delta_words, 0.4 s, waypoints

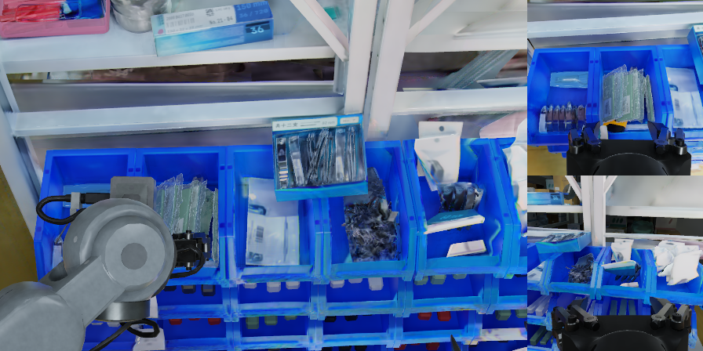R 264 884 405, -16 27 95, 98 -3 17, 89. L -119 866 513, 1 83 56, 100 -1 0, 70. Camera 968, 0 81 58, 100 0 0

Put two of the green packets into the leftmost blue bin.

L right 9 up 4 away 33 tipnear 9 ccw 2 tipleft 1 close 1
